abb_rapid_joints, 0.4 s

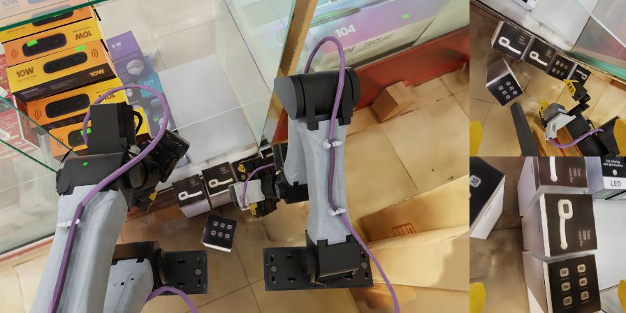R joints 9 146 24 51 -31 -95, 209 -45 302, 19 54 -82, 91 22 35, 92. L joints 4 55 30 -46 14 -50, 193 133 545, 33 -22 -92, 71 -58 39, 93. Camera 2 16 1156, 33 -3 -94, -4 -100 2
T_ROB_R: MoveAbsJ [8.5,146.5,23.5,50.9,-30.9,-95.3], vmax, fine, tool0;
T_ROB_R: g_MoveTo 92.0;
T_ROB_L: MoveAbsJ [3.9,55.0,29.8,-46.1,14.0,-49.8], vmax, fine, tool0;
T_ROB_L: g_MoveTo 92.7;

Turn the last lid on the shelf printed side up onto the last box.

T_ROB_R: MoveAbsJ [8.5,145.9,23.2,50.9,-30.8,-95.7], vmax, fine, tool0;
T_ROB_R: g_MoveTo 93.0;
T_ROB_L: g_MoveTo 93.0;
